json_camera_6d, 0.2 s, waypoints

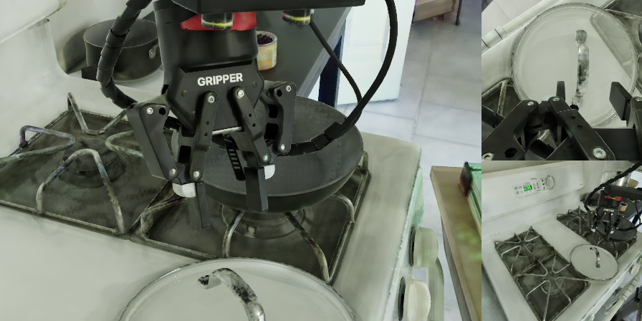R -8 37 483, 13 97 18, -84 21 -49, 50. Camera 434, 0 -82 -57
{"arm": {"position": [-0.008, 0.037, 0.483], "rotation": [0.518, 0.087, -0.851, -0.845, 0.206, -0.494], "gripper": 0.050}}

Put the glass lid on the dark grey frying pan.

{"arm": {"position": [-0.013, 0.050, 0.481], "rotation": [0.481, 0.099, -0.871, -0.865, 0.218, -0.452], "gripper": 0.050}}
